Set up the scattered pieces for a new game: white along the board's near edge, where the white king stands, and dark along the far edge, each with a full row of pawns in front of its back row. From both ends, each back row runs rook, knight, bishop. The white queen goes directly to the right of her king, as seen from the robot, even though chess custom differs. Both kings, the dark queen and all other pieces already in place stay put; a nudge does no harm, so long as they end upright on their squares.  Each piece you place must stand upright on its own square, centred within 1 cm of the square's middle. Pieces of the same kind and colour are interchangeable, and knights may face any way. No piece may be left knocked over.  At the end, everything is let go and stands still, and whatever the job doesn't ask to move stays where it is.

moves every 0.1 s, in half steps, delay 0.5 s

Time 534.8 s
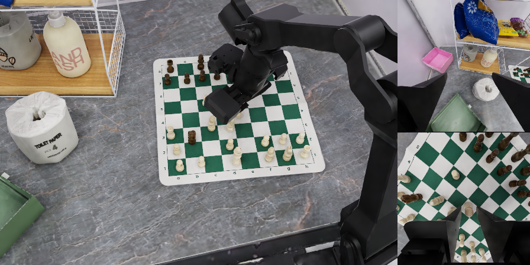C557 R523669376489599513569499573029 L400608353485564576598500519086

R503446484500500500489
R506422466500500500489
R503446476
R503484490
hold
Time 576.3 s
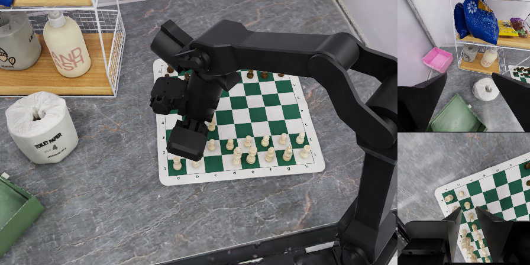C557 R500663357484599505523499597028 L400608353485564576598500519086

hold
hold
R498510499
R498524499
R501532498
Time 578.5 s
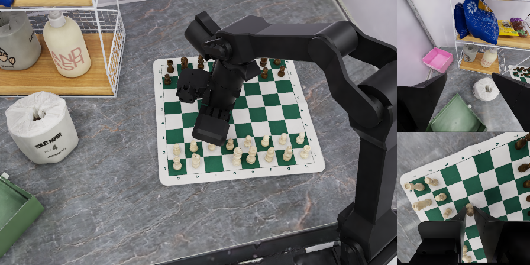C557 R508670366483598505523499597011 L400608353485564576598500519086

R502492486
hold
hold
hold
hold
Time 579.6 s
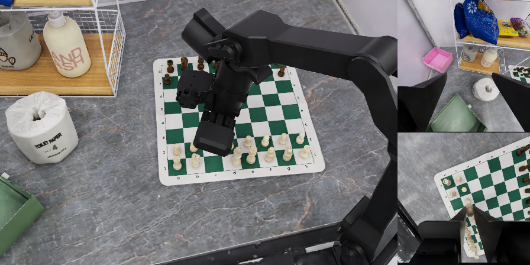C557 R509658353483598505523499597011 L400608353485564576598500519086

R501520484
R502524480
R500522479
R500516485
R500516494
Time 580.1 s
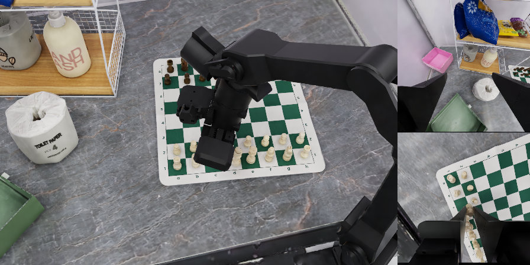C557 R509663349483598505522499597011 L400608353485564576598500519086

R500518500
R499518502
R499514502
R500508500
R500506500
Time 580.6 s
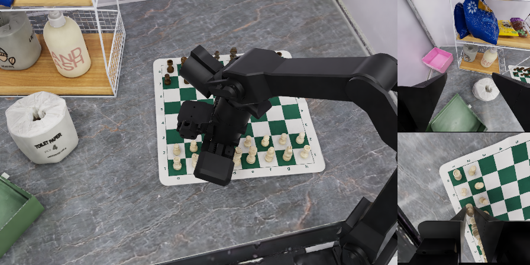C557 R509668345483598505522499597011 L400608353485564576598500519086

R502504501501500498517
R500502500500500500517
R501450498500500500516
R503402497
R501376498500500500540
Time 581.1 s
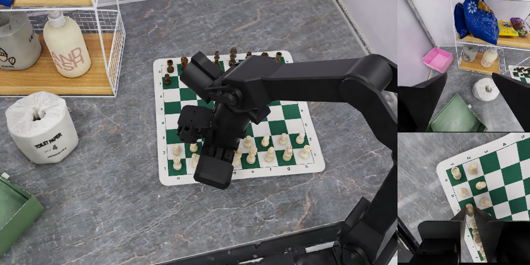C557 R509671345483598505522499597011 L400608353485564576598500519086

R501378496500500500540
R501426498500500500540
R500474500500500500523
R500502500500500500509
hold
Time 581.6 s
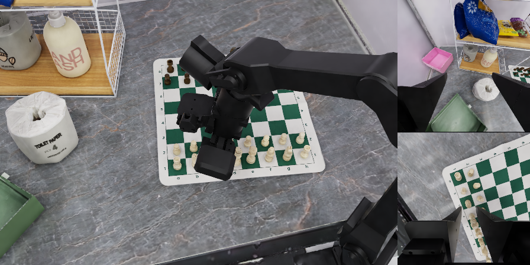C557 R509660345484599505522499597034 L400608353485564576598500519086

hold
hold
hold
R505492512503508503500
R516472544511528512500
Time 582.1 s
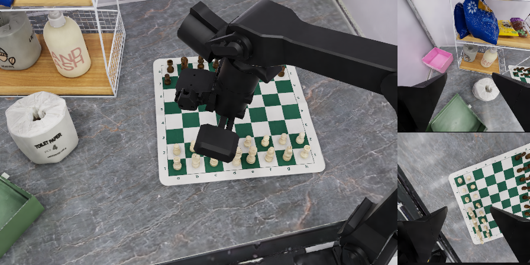C557 R509647345483598505522499597084 L400608353485564576598500519086

R539446587520552525500
R565420617530574534500
R593398628538586541500
R617382618541590544500
R635378599542588542500
R633386571541578537500
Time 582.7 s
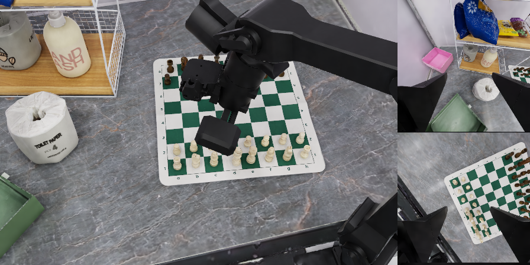C557 R512644350479597512534496594084 L400608353485564576598500519086

R610406543535560529500
R571442521522536519500
R529478507508514507500
R506496502
hold
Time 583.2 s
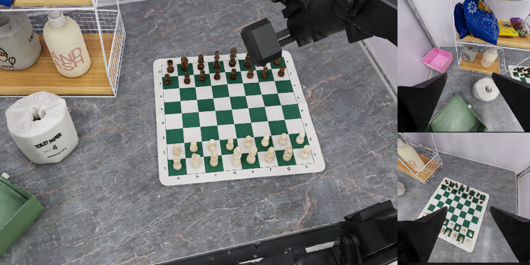C557 R535621375474579556587493550084 L400608353485564576598500519086

hold
hold
hold
hold
hold
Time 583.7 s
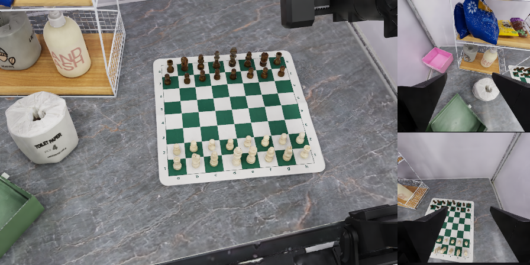C557 R550608381484565575598500522084 L400608353485564576598500519086

hold
hold
hold
hold
hold
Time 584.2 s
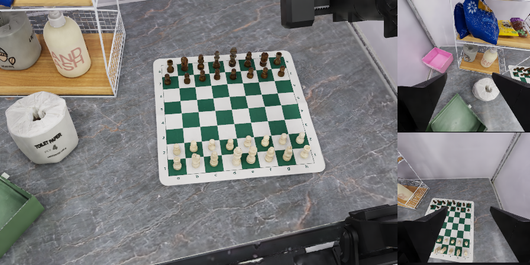C557 R550608381484565575598500522084 L400608353485564576598500519086

hold
hold
hold
hold
hold
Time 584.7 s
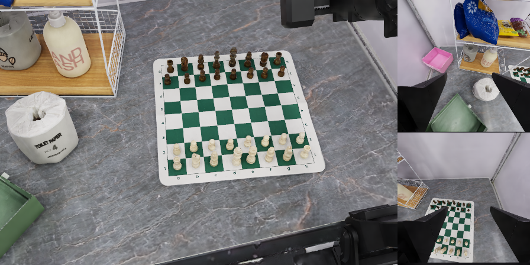C557 R550608381484564575598500522084 L400608353485564576598500519086

done
